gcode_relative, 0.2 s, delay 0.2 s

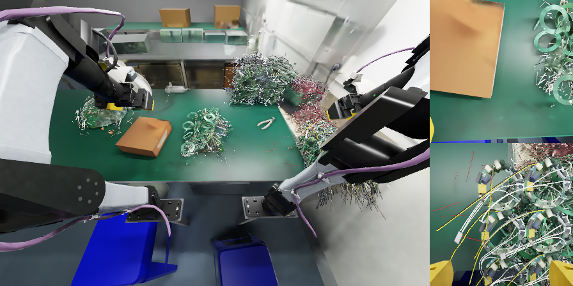R 234 -459 273, 37 -5 -93, -5 -100 4, 61. L 270 264 297, 44 -3 -90, -4 -100 1, 93. Camera -85 -1 552, 61 -2 -80, -3 -100 1

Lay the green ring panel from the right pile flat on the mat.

T1 G91 G1 X-2.3 Y-11.3 Z-1.3 A-0.2 B0.0 C-0.1 S52.4
